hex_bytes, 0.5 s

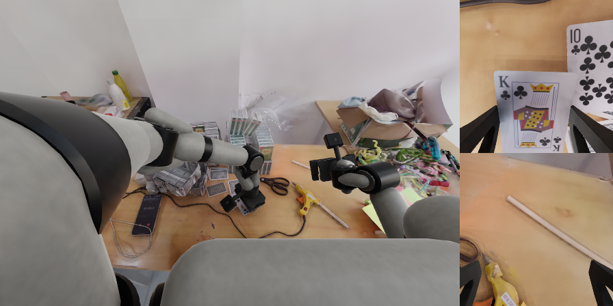R 335 477 393, 12 67 73, 98 -21 3, 89. L 66 621 319, 1 100 -1, -51 2 86, 56. Base. Camera 657, -1 72 69, 100 1 0

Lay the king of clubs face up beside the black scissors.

8008008008008008000217236707F8808814C5F68B800800800
